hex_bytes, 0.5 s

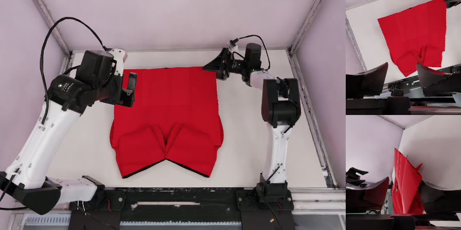R 131 825 685, -92 17 36, 29 90 32, 79. L -187 639 440, 18 73 66, 96 1 -27, 81. Camera 954, -2 87 49, 100 3 0

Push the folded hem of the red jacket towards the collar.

7C6A697D579D7E1BB3092800800800800800800013
